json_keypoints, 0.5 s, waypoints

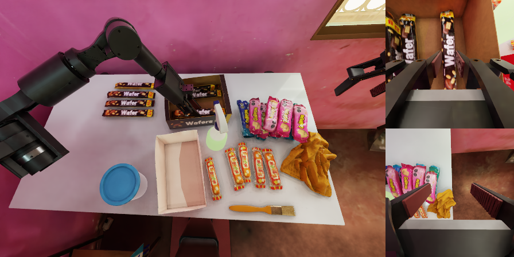R 451 -443 184, 3 -1 -100, -5 -100 1, 85. L 476 11 34, -7 -47 -88, -100 -3 9, 30. Camera 168 -13 582, 39 6 -92, 3 -100 -5
{"right": {"points": [446.9, -441.7, 303.6, 453.4, -390.3, 183.3, 448.6, -495.4, 184.1]}, "left": {"points": [484.4, 67.0, 139.3, 451.3, 10.1, 36.0, 501.0, 11.4, 31.4]}}

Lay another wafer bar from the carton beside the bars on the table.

{"right": {"points": [445.0, -439.6, 301.9, 451.5, -388.2, 181.6, 446.7, -493.3, 182.4]}, "left": {"points": [480.7, 60.9, 174.5, 473.6, -1.5, 69.7, 514.9, 17.6, 65.5]}}
